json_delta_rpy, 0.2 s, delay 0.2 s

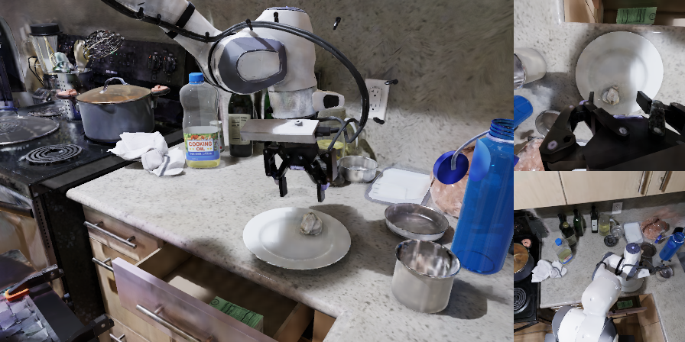R 572 -286 268, 4 -14 -99, -19 97 -14, 77. Camera 14 -646 624, 69 59 -42, 65 -76 0

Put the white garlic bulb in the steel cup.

{"arm": {"position": {"x": 5.6, "y": -1.4, "z": -0.2}, "rotation": {"roll": 1.4, "pitch": 0.1, "yaw": -0.1}}}
